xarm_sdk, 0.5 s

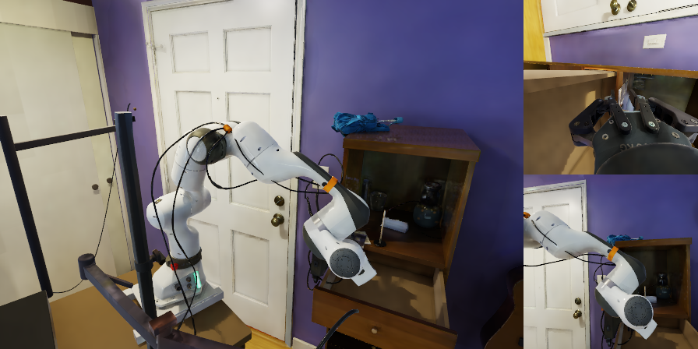R 400 -450 -363, 79 46 -41, 34 23 91, 36. Camera -383 -922 184, 61 73 -31, 77 -64 0
arm.set_servo_cartesian([400.1, -449.9, -362.9, 114.1, 1.2, 120.9])
arm.set_gripper_position(355)

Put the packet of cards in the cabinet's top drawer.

arm.set_servo_cartesian([411.9, -463.3, -365.2, 111.6, -0.3, 117.8])
arm.set_gripper_position(360)
